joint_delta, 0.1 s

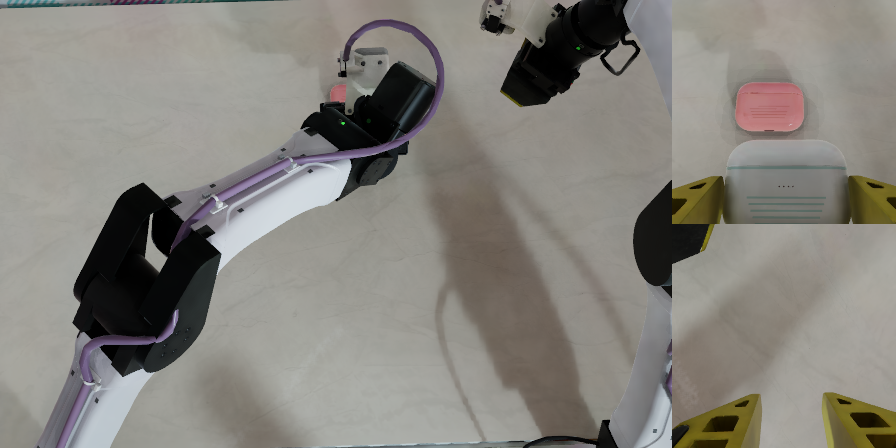R joints 1 125 124 -76 -20 -57, 469 -240 158, 20 35 -92, 87 -49 1, 30. L joints -45 136 111 -25 -31 -34, 482 -54 73, 74 -1 -67, 0 -100 2, 59. Camera -10 -6 795, 42 -1 -91, -4 -100 -1

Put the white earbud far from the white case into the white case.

R500500500500500500499 L531552594447518534487
